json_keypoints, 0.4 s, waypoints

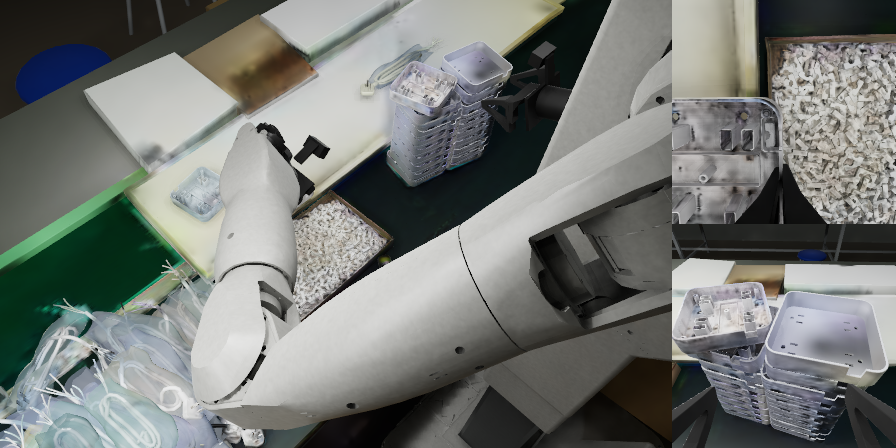R 361 -241 240, 94 1 -35, 1 -100 0, 89. L 538 133 81, 0 -30 -95, -100 0 0, 2. Camera -11 562 980, 41 -40 -82, -70 -71 0
{"right": {"points": [248.8, -242.8, 281.8, 360.5, -186.9, 239.9, 361.8, -295.8, 239.7]}, "left": {"points": [538.6, 169.1, 195.4, 527.4, 132.8, 81.0, 549.6, 132.9, 81.0]}}

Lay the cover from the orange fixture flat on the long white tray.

{"right": {"points": [249.4, -240.7, 283.0, 361.1, -184.8, 241.1, 362.5, -293.7, 240.9]}, "left": {"points": [612.0, 138.0, 174.6, 603.4, 100.1, 60.6, 623.4, 100.0, 60.9]}}
